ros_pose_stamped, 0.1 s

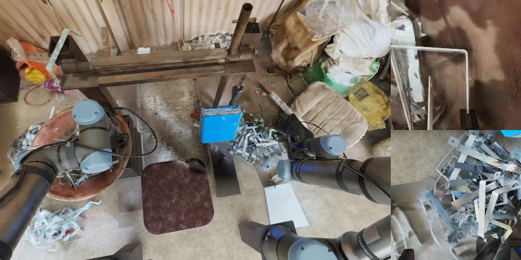R 382 -539 345, 18 0 -98, 98 -1 18, 86. L 488 268 482, 0 5 -100, 11 -99 -5, 2. Camera 228 23 1286, 33 -11 -94, -16 -99 6
right_pose: {position: {x: 0.3822, y: -0.5386, z: 0.3446}, orientation: {x: 0.706, y: 0.702, z: 0.064, w: 0.062}}
right_gripper: {position: 0.0864}
left_pose: {position: {x: 0.4880, y: 0.2677, z: 0.4817}, orientation: {x: -0.998, y: -0.055, z: 0.000, w: 0.025}}
left_gripper: {position: 0.0022}

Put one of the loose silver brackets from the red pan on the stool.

right_pose: {position: {x: 0.3821, y: -0.5386, z: 0.3445}, orientation: {x: 0.706, y: 0.702, z: 0.064, w: 0.062}}
right_gripper: {position: 0.0871}
left_pose: {position: {x: 0.4884, y: 0.2678, z: 0.4876}, orientation: {x: -0.998, y: -0.055, z: 0.000, w: 0.025}}
left_gripper: {position: 0.0003}
